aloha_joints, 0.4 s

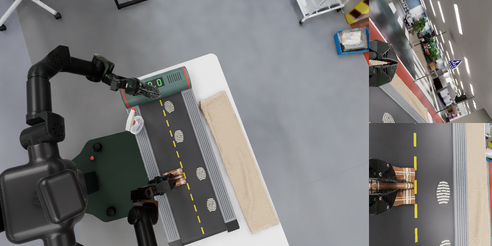R joints 92 -140 -53 -127 -117 -19 -67, 416 -83 84, 58 5 -81, 7 -100 -2, 12. L joints -21 80 -71 -83 37 -61 12, 452 341 212, 84 -54 4, -48 -78 -39, 0. Camera 490 21 1477, 4 12 -99, 97 -25 1
[-0.358, 1.402, -1.235, -1.457, 0.647, -1.073, 0.212, 0.00, 1.602, -2.435, -0.927, -2.216, -2.037, -0.327, -1.163, 0.12]

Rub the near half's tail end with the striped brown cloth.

[-0.358, 1.402, -1.235, -1.457, 0.647, -1.073, 0.212, 0.00, 1.543, -2.248, -0.863, -2.251, -2.013, -0.262, -1.083, 0.00]
